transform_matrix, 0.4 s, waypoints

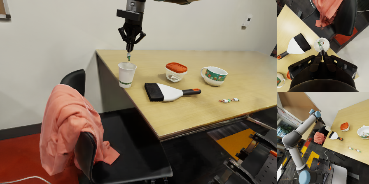R 781 45 193, 0 0 -100, 86 51 0, 3. Camera 191 536 421, 60 -61 -51, -63 -76 16
matrix: -0.507 0.862 0.003 0.781 0.862 0.507 -0.004 0.045 -0.005 0.001 -1.000 0.193; gripper: 0.003

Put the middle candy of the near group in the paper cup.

matrix: -0.507 0.862 0.002 0.781 0.862 0.507 -0.003 0.045 -0.004 0.000 -1.000 0.145; gripper: 0.000
